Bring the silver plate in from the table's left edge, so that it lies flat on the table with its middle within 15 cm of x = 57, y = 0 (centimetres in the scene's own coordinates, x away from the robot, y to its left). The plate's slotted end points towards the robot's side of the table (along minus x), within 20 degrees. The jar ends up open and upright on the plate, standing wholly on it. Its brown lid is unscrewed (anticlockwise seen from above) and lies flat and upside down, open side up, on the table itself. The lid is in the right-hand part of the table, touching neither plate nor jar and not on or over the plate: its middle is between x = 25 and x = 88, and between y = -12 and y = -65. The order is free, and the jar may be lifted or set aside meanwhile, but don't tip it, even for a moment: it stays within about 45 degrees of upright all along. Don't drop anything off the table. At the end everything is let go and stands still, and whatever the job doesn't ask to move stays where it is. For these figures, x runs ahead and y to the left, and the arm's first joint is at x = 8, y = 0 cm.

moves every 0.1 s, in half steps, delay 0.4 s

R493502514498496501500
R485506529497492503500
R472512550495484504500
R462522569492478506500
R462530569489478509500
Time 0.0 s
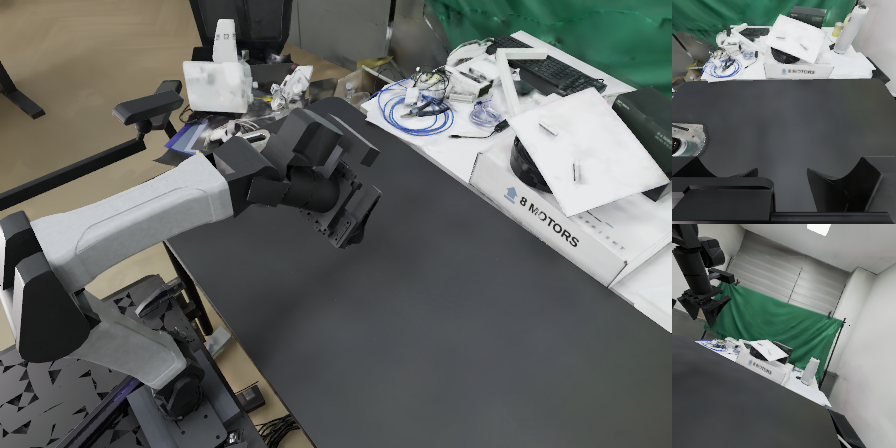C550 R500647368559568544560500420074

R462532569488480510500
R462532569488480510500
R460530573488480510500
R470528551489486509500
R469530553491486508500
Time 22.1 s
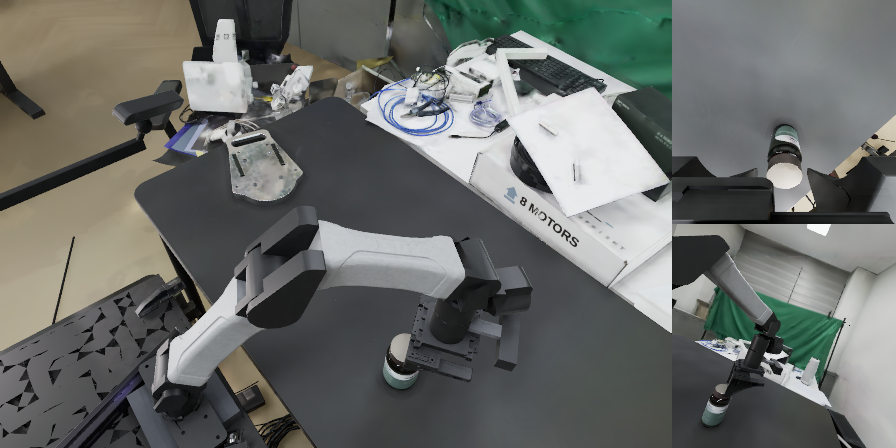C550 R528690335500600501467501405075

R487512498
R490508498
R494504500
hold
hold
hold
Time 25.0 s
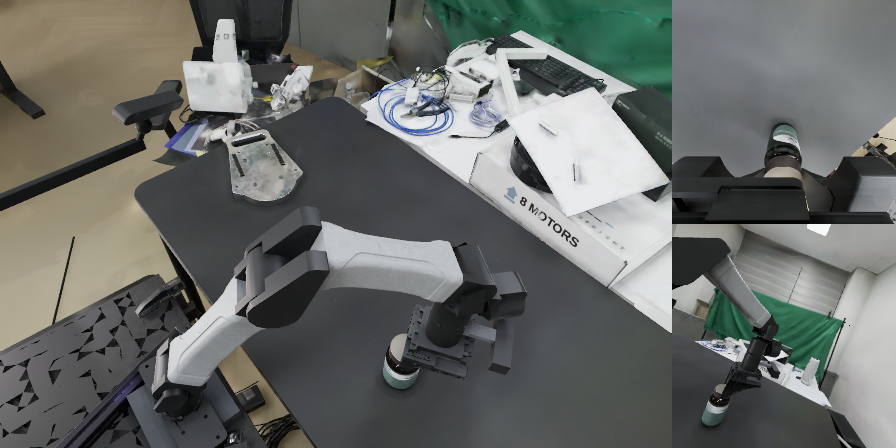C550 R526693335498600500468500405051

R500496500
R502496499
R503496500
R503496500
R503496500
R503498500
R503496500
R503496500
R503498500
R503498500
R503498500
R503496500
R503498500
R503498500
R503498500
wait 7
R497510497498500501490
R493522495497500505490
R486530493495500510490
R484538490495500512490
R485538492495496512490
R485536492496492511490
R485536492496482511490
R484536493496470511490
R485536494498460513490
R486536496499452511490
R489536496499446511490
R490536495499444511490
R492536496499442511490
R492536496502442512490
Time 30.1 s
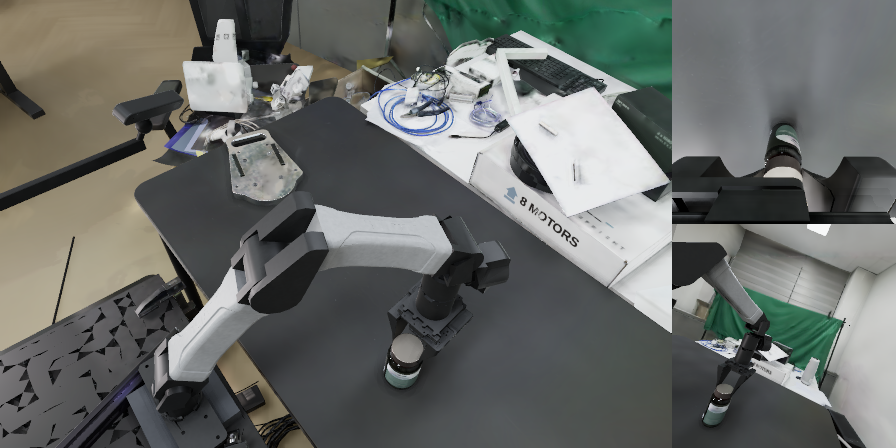C550 R527692335498600500571502429051

R476540499504442515490
R476540499503442513490
R476542499503442513490
R474542501504442515490
R474542501503442516490
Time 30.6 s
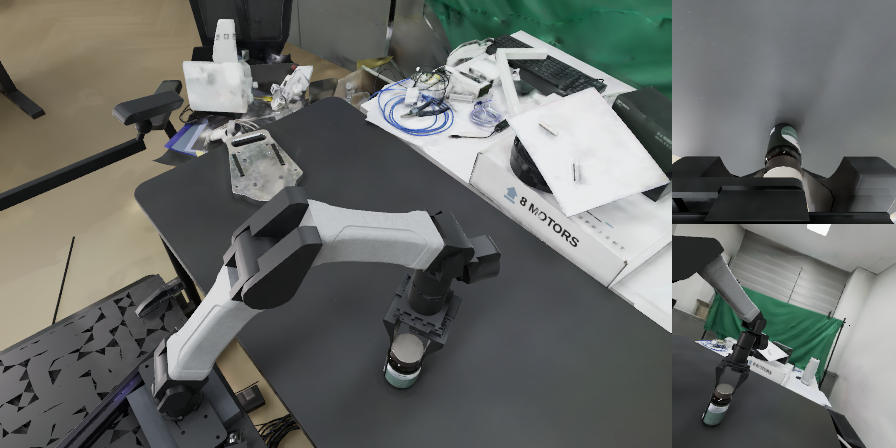C550 R527692335497600501590503456051

R474542501504442515490
R474542501504442515490
R473544499504442515490
R474544501504440515490
R474544501502440514490
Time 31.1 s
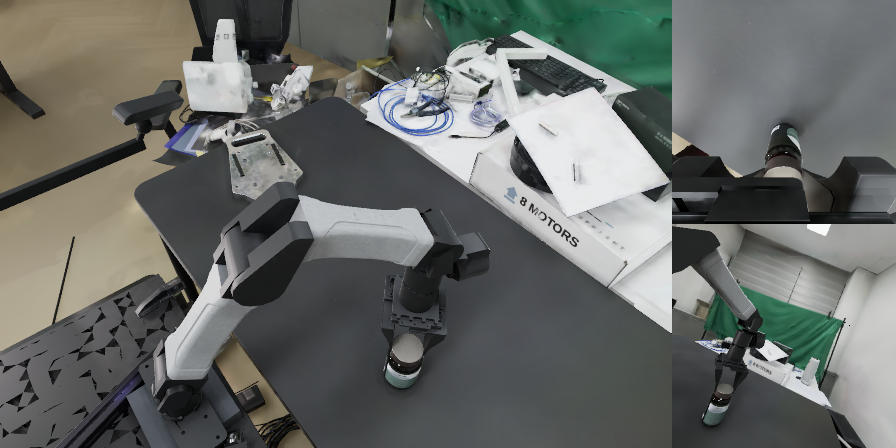C550 R527692335497600501599503488051

R473544499502440514490
R473544499502442514490
R472544498502442514490
R486524496498458507490
R500502494497472500490
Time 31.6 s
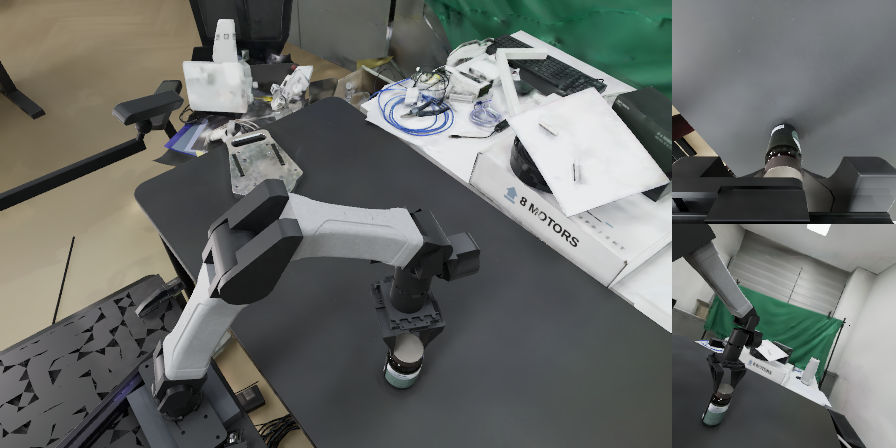C550 R527692335497600501598503521051

R499504493497484500490
R496508493497490500490
R494516492495494504490
R491524492497496505490
R489524491495496507490
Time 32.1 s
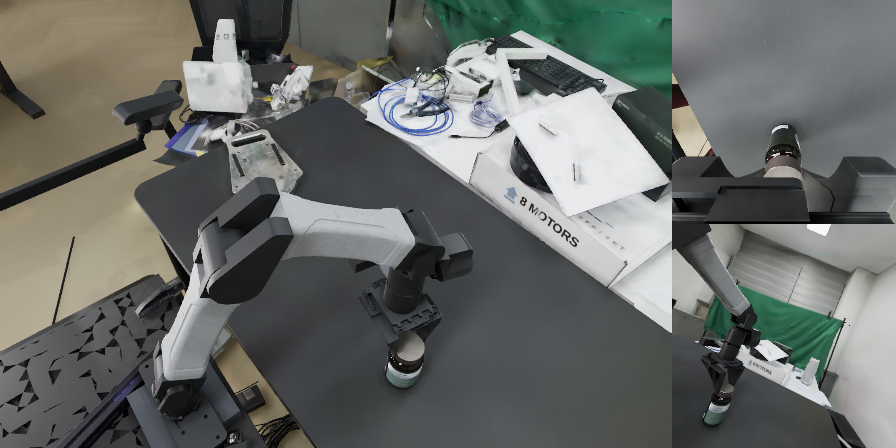C550 R527691335498600501589501545051

R489526491495496507490
R489524491495496507490
R488524492495498507490
R489520493497500505490
R492516494497500505490
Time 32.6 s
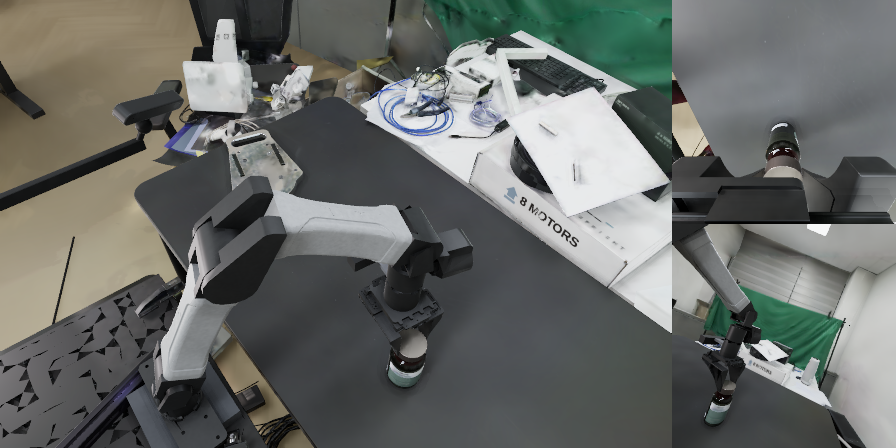C550 R528690336500600502588499547051

R495512497
R496510498
R496510498
R496508498
R499504498
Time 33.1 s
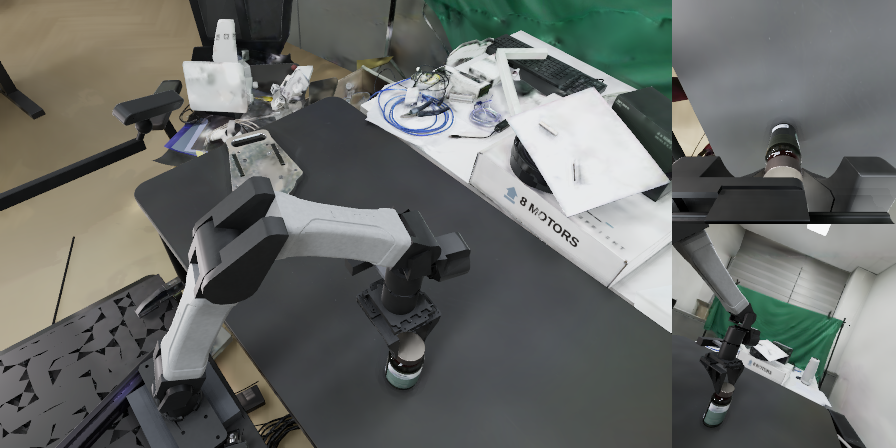C550 R527691335499600500587501549051

R499502498
hold
hold
hold
hold
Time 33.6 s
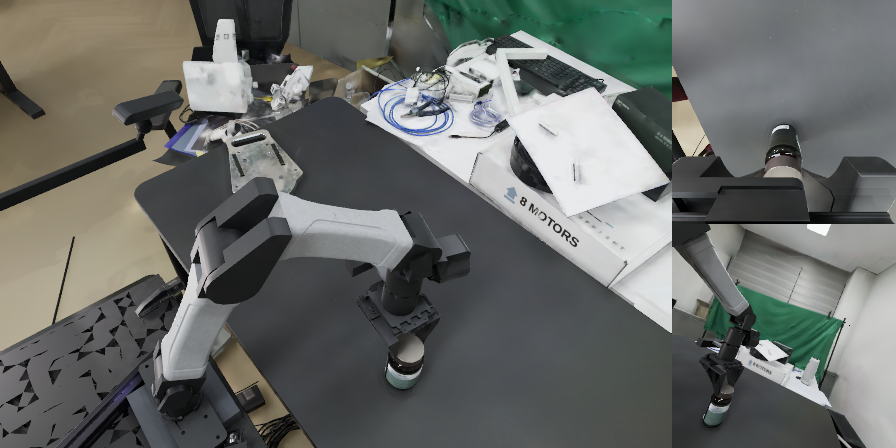C550 R527692335498600500587502549051

R502500499500502500524
R503500500500502500524
R501500502500500500523
R504498502
R504494502
R503494500
R503494500
R503486500495500494500
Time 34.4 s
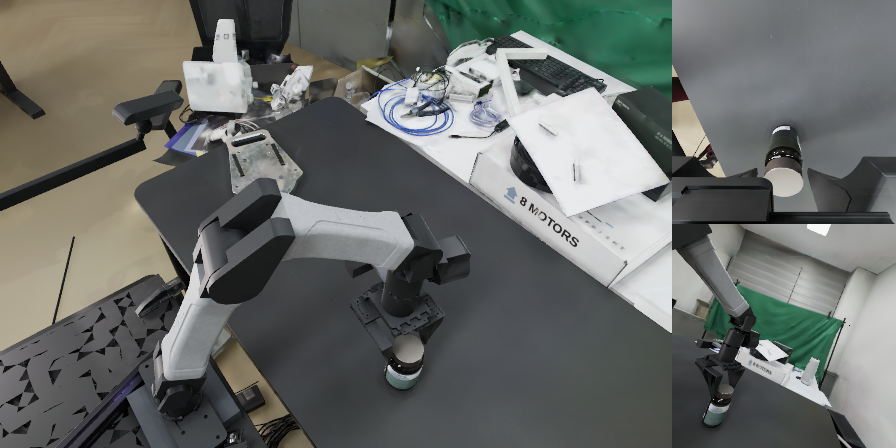C550 R527693335497600499587503549075

R503478500488500489500
R502472499480500486500
R501466502477502482500
R500464500471502478500
R500462494464504473500
R502466493460504468500
R502468490457504468500
